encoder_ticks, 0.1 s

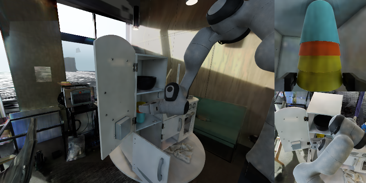R joints -43 48 36 -133 157 118 23, 574 38 504, 96 21 -20, -21 98 0, 72. Camera 63 485 755, 77 -59 -23, -60 -80 2
1554,2593,2461,536,3834,3385,2309,72

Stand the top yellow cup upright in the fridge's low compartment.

1523,2568,2481,497,3812,3337,2312,69
